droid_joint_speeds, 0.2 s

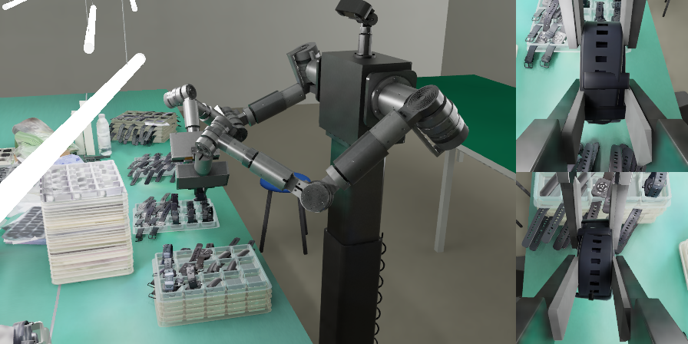R joints 157 -88 -113 -64 57 104 -45, 540 -49 252, 7 56 -82, 99 -13 0, 19. L joints -136 -100 126 -73 -58 87 49, 544 -12 232, -11 -71 -70, -99 14 0, 20. Camera 936 1619 903, -32 -88 -34, -94 34 0

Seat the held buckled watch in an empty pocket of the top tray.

[0.00, 0.00, 0.01, 0.00, -0.01, 0.01, 0.00, 0.85, -0.01, -0.01, 0.02, 0.01, 0.00, -0.01, -0.02, 0.82]
